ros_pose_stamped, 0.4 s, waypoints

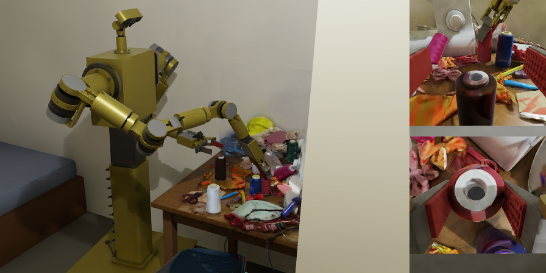R 652 -9 107, 36 38 -85, 71 -70 -1, 44. L 409 84 145, 96 -27 -10, -27 -96 1, 81. Camera 990 -1676 884, -32 88 -34, 94 34 0
right_pose: {position: {x: 0.6523, y: -0.0090, z: 0.1069}, orientation: {x: -0.889, y: -0.370, z: -0.247, w: 0.111}}
right_gripper: {position: 0.0444}
left_pose: {position: {x: 0.4095, y: 0.0839, z: 0.1453}, orientation: {x: 0.735, y: -0.100, z: 0.664, w: 0.096}}
left_gripper: {position: 0.0814}

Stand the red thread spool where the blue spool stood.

right_pose: {position: {x: 0.6503, y: -0.0072, z: 0.0921}, orientation: {x: -0.881, y: -0.389, z: -0.244, w: 0.111}}
right_gripper: {position: 0.0373}
left_pose: {position: {x: 0.4093, y: 0.0836, z: 0.1453}, orientation: {x: 0.735, y: -0.100, z: 0.664, w: 0.096}}
left_gripper: {position: 0.0830}
